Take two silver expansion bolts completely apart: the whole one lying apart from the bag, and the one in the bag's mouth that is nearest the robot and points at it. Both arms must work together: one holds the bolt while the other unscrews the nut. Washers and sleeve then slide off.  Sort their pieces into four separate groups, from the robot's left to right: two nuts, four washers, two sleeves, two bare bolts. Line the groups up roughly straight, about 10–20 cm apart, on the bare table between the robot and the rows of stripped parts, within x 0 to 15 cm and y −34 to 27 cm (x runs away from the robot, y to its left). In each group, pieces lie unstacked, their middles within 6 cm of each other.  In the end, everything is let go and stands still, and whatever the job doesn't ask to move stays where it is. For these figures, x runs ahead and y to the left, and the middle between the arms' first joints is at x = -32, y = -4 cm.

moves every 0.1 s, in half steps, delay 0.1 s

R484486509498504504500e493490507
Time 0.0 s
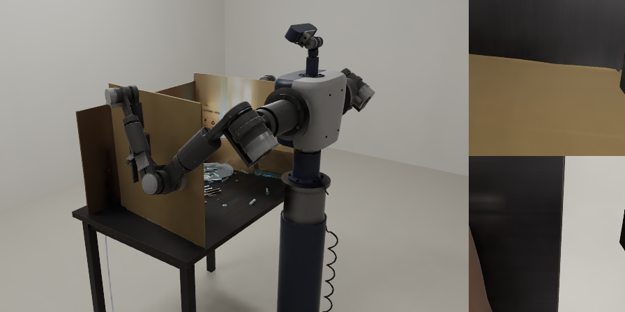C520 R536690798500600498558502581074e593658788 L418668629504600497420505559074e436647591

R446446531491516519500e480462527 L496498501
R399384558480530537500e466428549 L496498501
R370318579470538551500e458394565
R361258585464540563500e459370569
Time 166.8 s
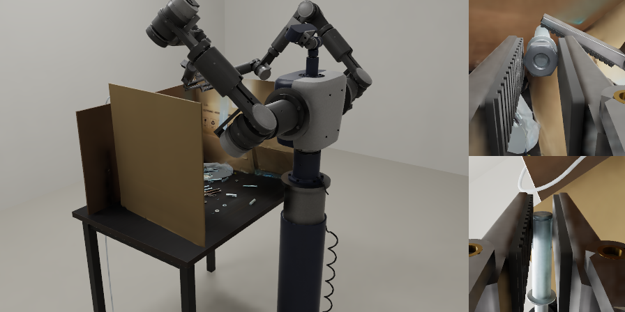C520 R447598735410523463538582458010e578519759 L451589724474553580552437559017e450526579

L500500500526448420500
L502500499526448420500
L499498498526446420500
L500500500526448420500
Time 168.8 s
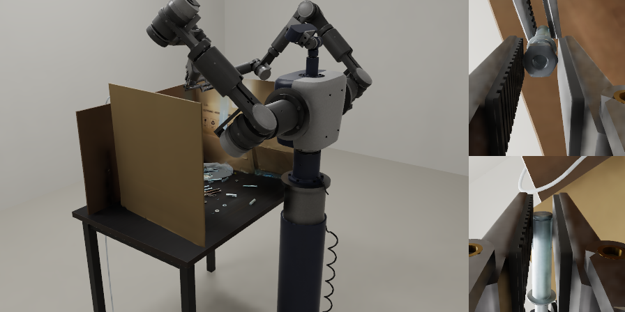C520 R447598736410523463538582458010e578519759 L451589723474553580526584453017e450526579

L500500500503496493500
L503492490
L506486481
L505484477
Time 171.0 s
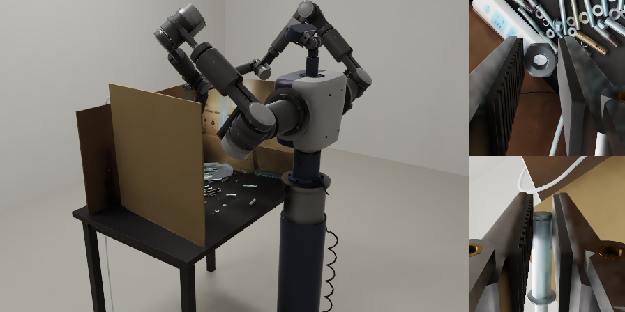C520 R447598736410523463538582458010e578519759 L451665694474588539506542409017e451534604

L532674376450536509500e519572605
L524694335438552513500e533592622
L525668336441548510500e538594611
L522592403464532504500e528562566
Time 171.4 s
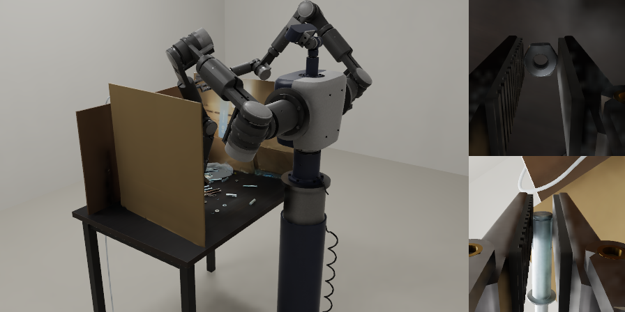C520 R447598736410523463538582458010e578519759 L455706663472596506474499404017e455550628

L516536464486512500500e514526527
L504508492
hold
hold
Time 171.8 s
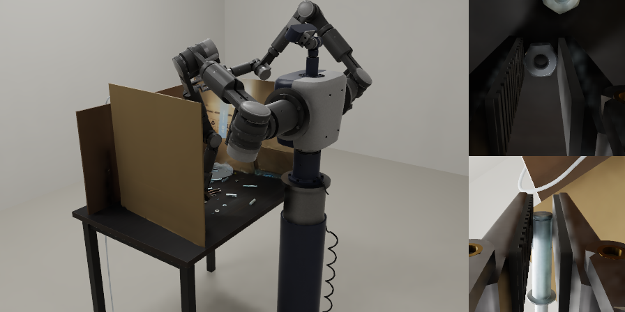C520 R447598736410523463538582458010e578519759 L457714654471596498464488407017e458557635

hold
L501500502500500500514
L500500500500500500514
L500500500502500499511
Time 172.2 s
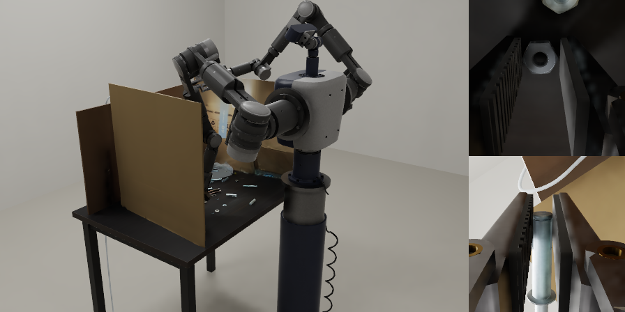C520 R447598736410523463538582458010e578519759 L457714654471596498464488407024e458557635

hold
hold
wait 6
L498492511502502499500e497494495
L494466543509506499500e487476475
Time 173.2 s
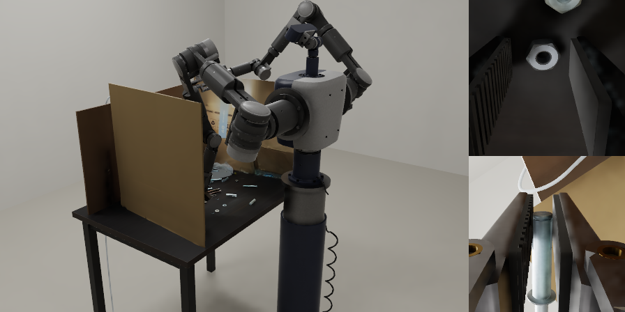C520 R447598736410523463538582458010e578519759 L457714654472596499464488407029e458556634

L487426585519512499500e477454448
L481380622528518497500e473432421
L476332652537524500500e473416397
L471280666546528506500e477412376
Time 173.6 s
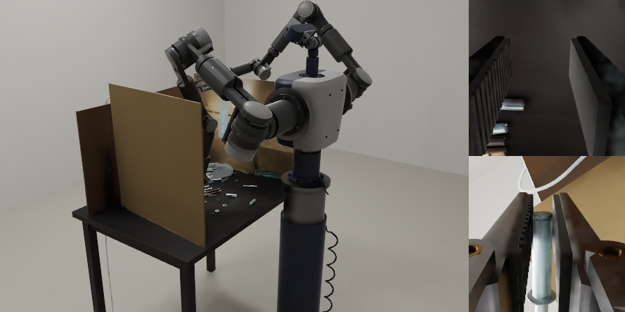C520 R447598736410523463538582458010e578519759 L455696674474595516452502412029e454546622

L474234666553530512500e485412358
L480198650554534520500e495422353
L488312580534518513500e499456410
L492308557532516514500e505464410
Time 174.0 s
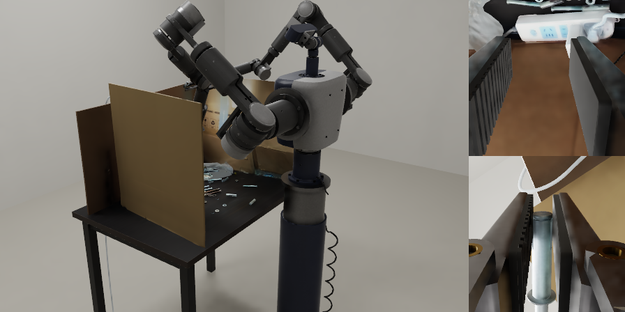C520 R447598736410523463538582458010e578519759 L451645705474581553432524431029e451530596

L504238561540528525500e510460387
L508218546544524527500e516464382
L508278519536516523500e512478407
L511366505520510515500e510488446
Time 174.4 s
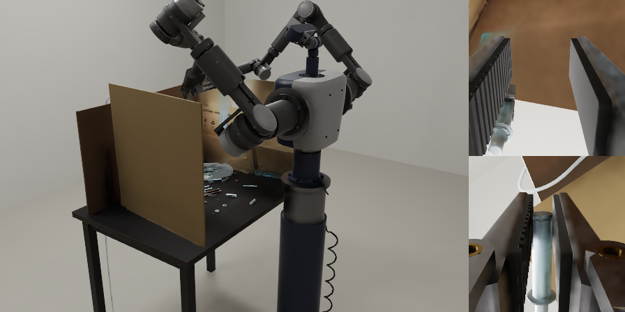C520 R447598736410523463538582458010e578519759 L453596716474559576417526451029e453523577

L504444499508504504500e504496478
L500486500
hold
hold
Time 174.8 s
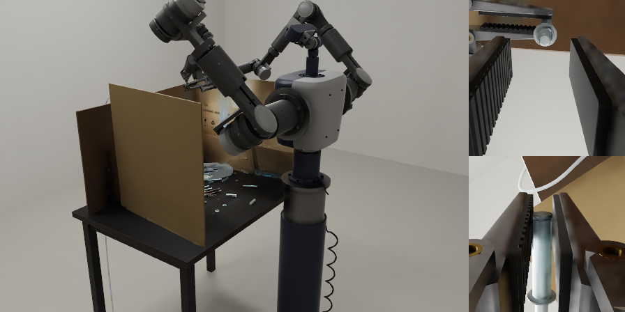C520 R447598736410523463538582458010e578519759 L454584716474553581414526455029e454522572

hold
L489514523e499502526
L475542565e490514569
L477554571e487520578
L491534536e493512545
L501514509
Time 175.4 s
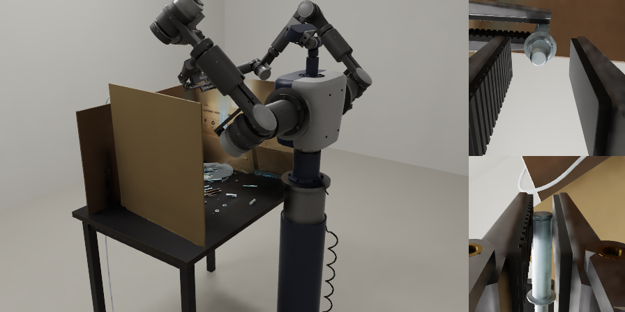C520 R447598736410523463538582458010e578519759 L450591726474553581414526455029e452524581

hold
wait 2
L500500500500500500495
L500500500500500500495
L500500500500500500495
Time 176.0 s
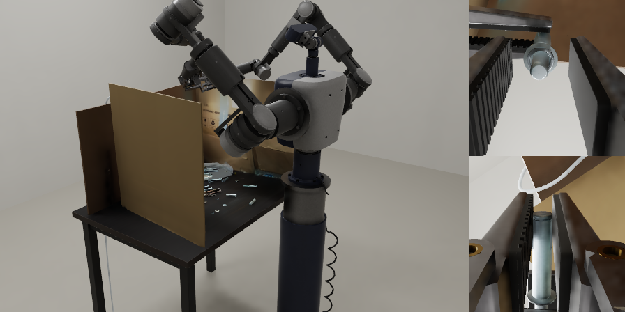C520 R447598736410523463538582458010e578519759 L450591727474553581414526455027e452525582

L500500500500500500495
L500500500500500500495
L500500500500500500495
L500500500500500500495
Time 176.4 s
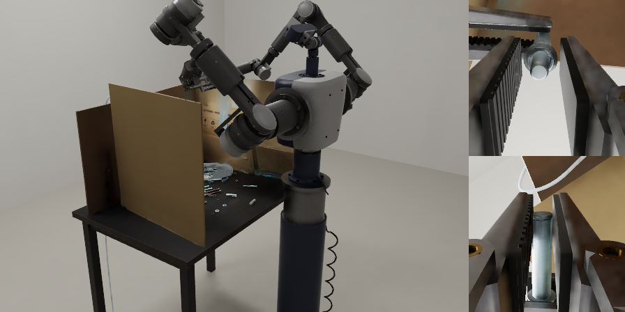C520 R447598736410523463538582458010e578519759 L450591727474553581414526455019e452525582

L500500500500500500495
L500500500500500500495
L500500500500500500495
L500498500500500500495
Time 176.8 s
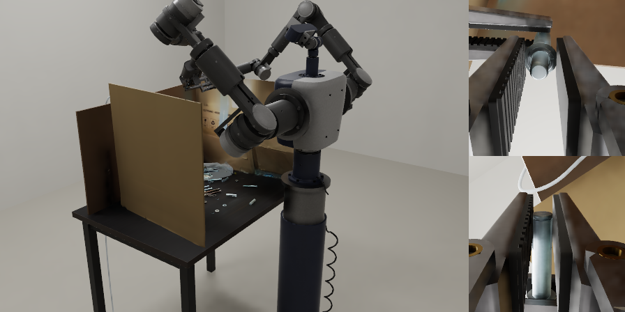C520 R447598736410523463538582458010e578519759 L450591727474553581414526455016e452525582

L500500500500500500508
L503494490
L506488481
L503490488
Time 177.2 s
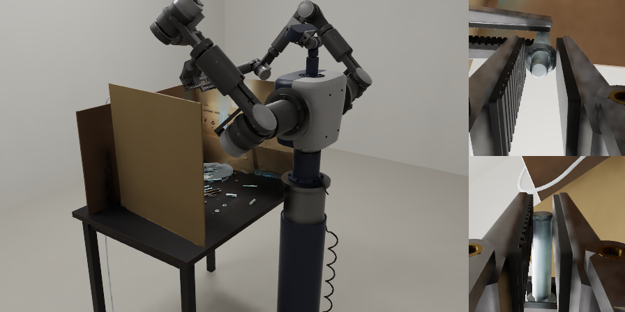C520 R447598735410523463538582458010e578519759 L450591726474553581414526455016e452524581

L499496496
L500500500
L500502503
L498502504
L498502504
L501502504
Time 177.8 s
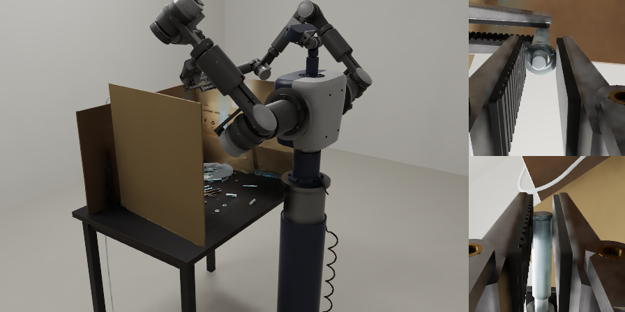C520 R447598736410523463538582458010e578519759 L450590725474553581414526455016e452524580

L501504504
L498504504
L498502504
L500502503e509494506
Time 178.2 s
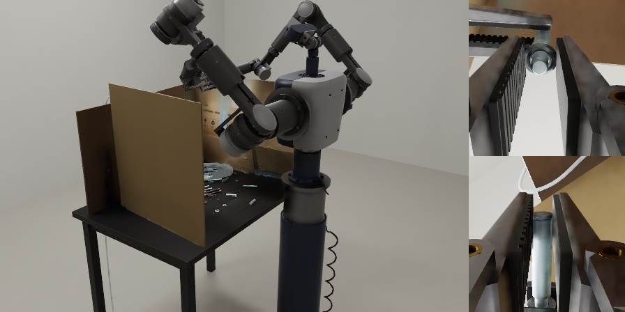C520 R447598736410523463538582458010e578519759 L450591726474553581414526455016e452524581

L498502504e509492506
L498502504
hold
hold
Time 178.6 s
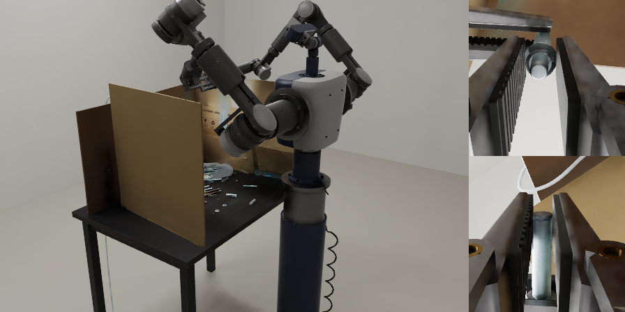C520 R447598735410523463538582459010e578519759 L450591727474553581414526455016e453524582

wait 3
L501500502500500500514
L500500500500500500509
L500500500500500500505
hold
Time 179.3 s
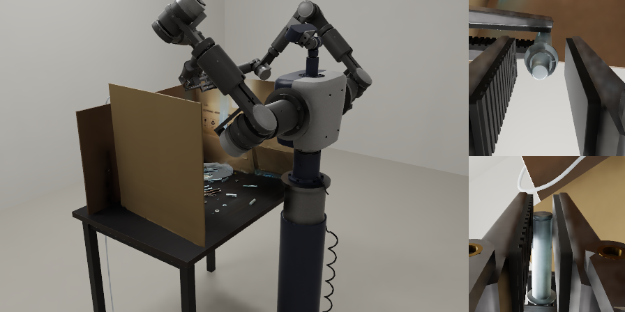C520 R447598735410523463538582458010e578519759 L450592727474553581414526455025e453523582

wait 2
L503496493
L503492488
L501492492
L500496497
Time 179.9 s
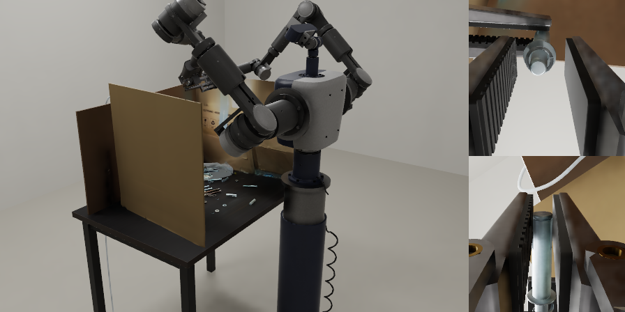C520 R447598735410523463538582458010e578519759 L450591725474553580414526455025e454523581

hold
hold
L500500500500500500495
L500500500500500500495
L500500500500500500495
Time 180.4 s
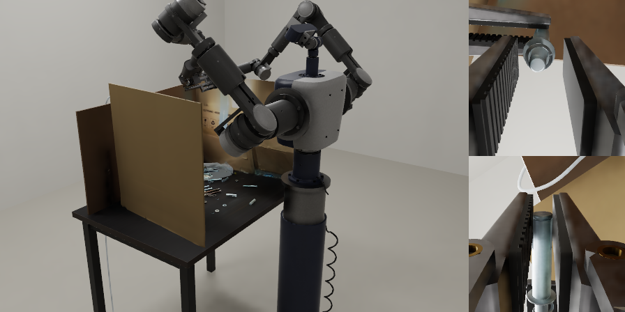C520 R447598735410523463538582458010e578519759 L450590725474553581414526455021e454523580

L500500500500500500495
L500500500500500500495
L500500500500500500495
L500500500500500500495
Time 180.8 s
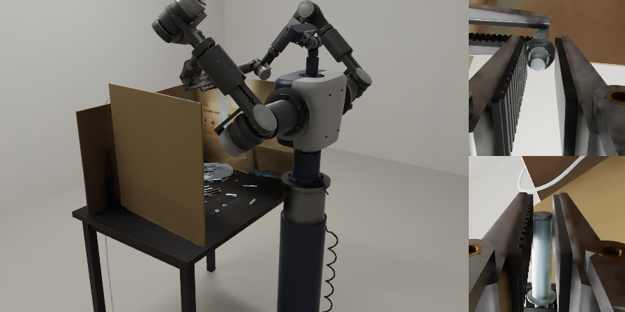C520 R447598735410523463538582458010e578519759 L450590725474553581414526455014e454523580

L500500500500500500495
L500500500500500500495
L500500500500500500495
L500500500500500500495
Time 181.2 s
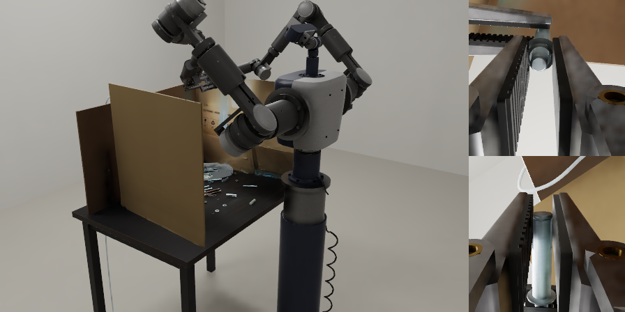C520 R447598735410523463538582458010e578519759 L450590725474553581414526455012e454523580

L500500500500500500508
hold
hold
hold
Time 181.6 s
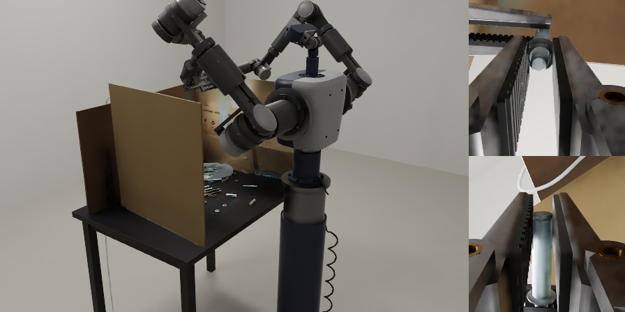C520 R447598735410523463538582458010e578519759 L450590725474553581414526455012e454523580

L502494489
L506488481
L506484478
L505484479
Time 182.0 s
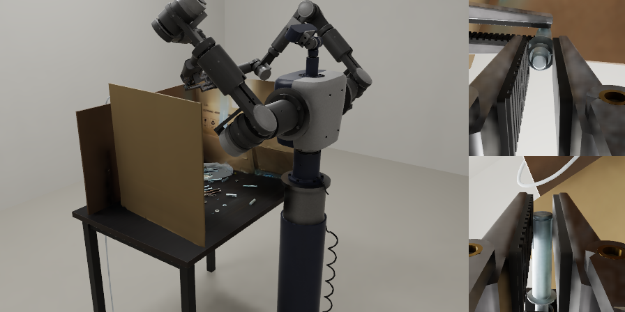C520 R447597734410523462538582458010e578519759 L451589723474553580415526455012e454522578

L505484479
L506484478
L508482477e515488477
L508484480e515488480
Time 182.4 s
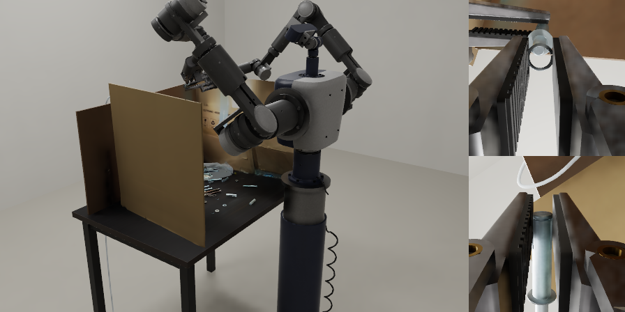C520 R447597734410523462538582458010e578519759 L453586718474553580415526455012e455521573

L500490490
L499496498
hold
hold
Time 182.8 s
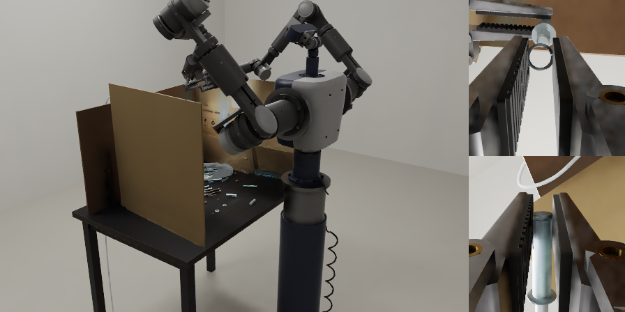C520 R447597734410523462538582458010e578519759 L453584716474553581414526455012e456520572

L498536504494498499500e501500519
L495632506478498494500e489512564
L500752497457502489500e479534618
L516844471442504485500e475562664
L515722472461502491500e485546609
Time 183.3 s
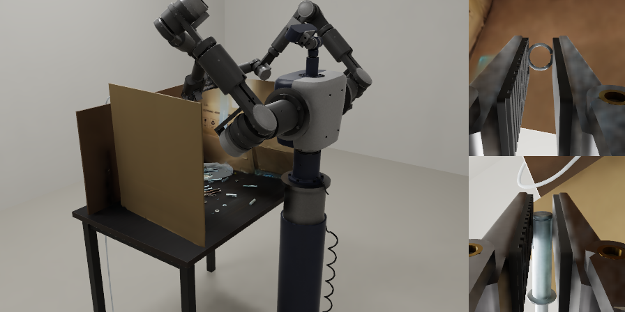C520 R447597734410523462538582458010e578519759 L452620716477570568416521450012e454524586

L537734449459504490500e492564619
L563818406443510489500e499600663
L554718424461510494500e502574612
L565686416464512494500e512580599
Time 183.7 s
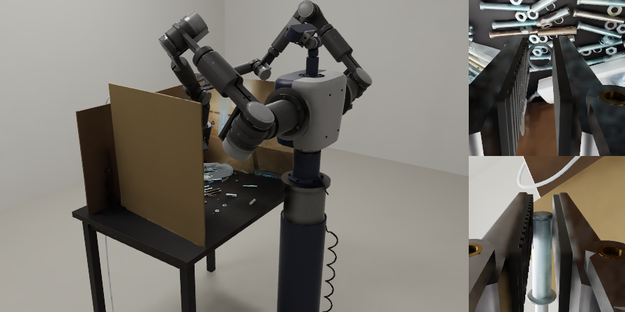C520 R447597734410523462538582458010e578519759 L461674702485590542415509449012e453540614

L580718386457514494500e526604619
L588696385461516494500e533604607
L564616427477514495500e525568566
L528546470492506499500e511528526
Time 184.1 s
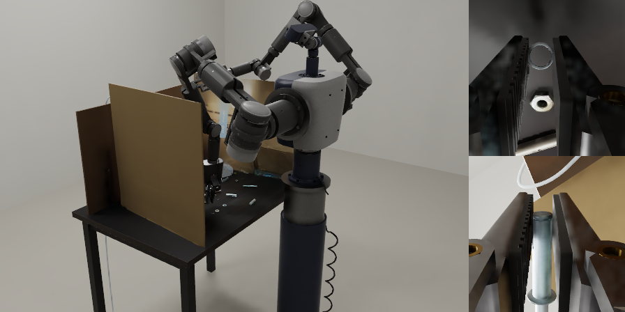C520 R447597734410523462538582458010e578519759 L475711682492598519410501456012e457556633

L507510493
hold
hold
hold
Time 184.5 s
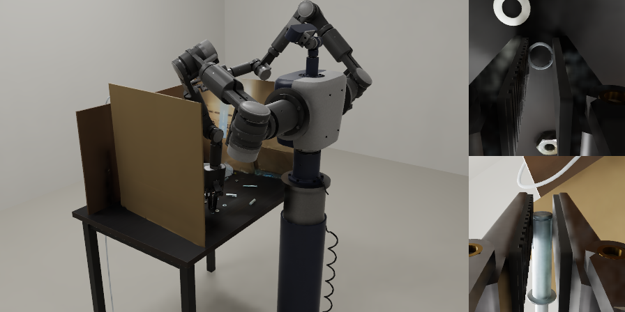C520 R447597734410523462538582458010e578519759 L477715680492598517410500457012e458559636

hold
L500500500499500498520
L500500500500500500520
L500500503500500500514
hold
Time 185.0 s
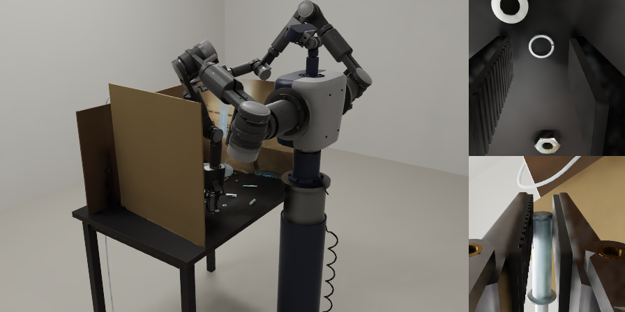C520 R447597734410523462538582458010e578519759 L476714680492598517410500457029e458559636

hold
hold
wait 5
L492480513506498501500e497486490
L467424551516492501500e482456458
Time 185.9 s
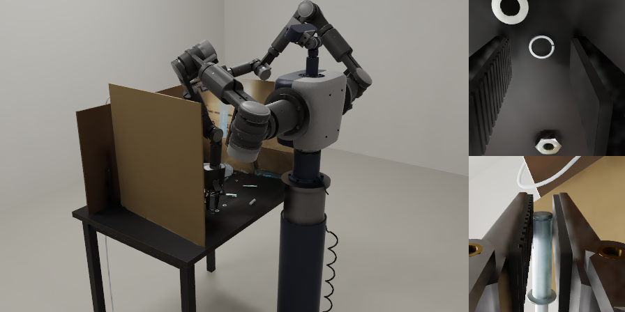C520 R447597734410523462538582458010e578519759 L476714681492598517410500457030e457558634

L436346595530486503500e468420415
L413264629546482506500e465392372
L407188638560482508500e473380335
L445296581539490506500e487428393
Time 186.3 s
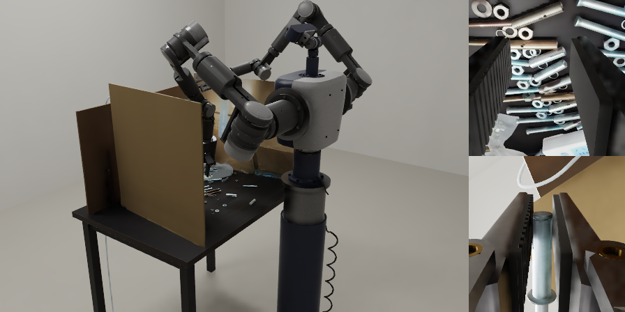C520 R447597734410523462538582458010e578519759 L464677701487591540414509450030e452543617

L454270563541492510500e502434386
L458168565557494514500e508422339
L471268538539496509500e508450388
L485290513536498509500e512466400
